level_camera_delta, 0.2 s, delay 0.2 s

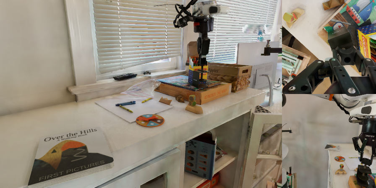R 254 84 742, 4 100 1, 14 -2 99, 33. Camera 259, -1 29 96, 100 3 0

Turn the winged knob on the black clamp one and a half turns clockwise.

R496504506498548502491
